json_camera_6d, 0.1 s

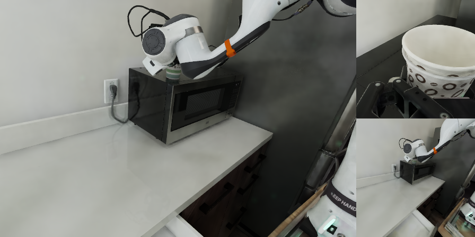R -13 -250 869, 15 -13 98, 98 16 -12, 78. Camera 503, 12 -90 -41
{"arm": {"position": [-0.013, -0.250, 0.869], "rotation": [0.137, -0.979, -0.153, 0.980, 0.156, -0.124], "gripper": 0.078}}

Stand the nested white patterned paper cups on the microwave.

{"arm": {"position": [-0.023, -0.239, 0.878], "rotation": [0.145, -0.977, -0.160, 0.983, 0.160, -0.086], "gripper": 0.088}}
